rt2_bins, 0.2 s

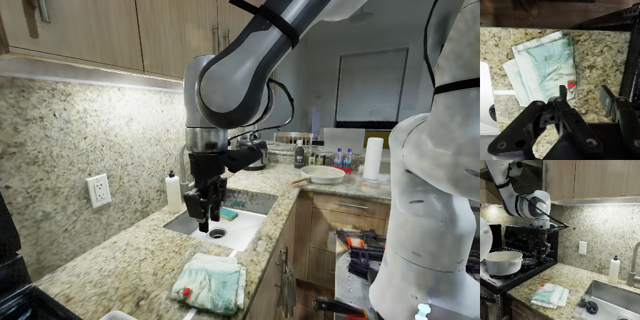R 406 92 238, -1 5 -100, -3 100 5, 45. Camera 164 437 488, 41 -88 -24, -91 -42 -2

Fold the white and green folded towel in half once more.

0 129 132 113 127 128 134 124
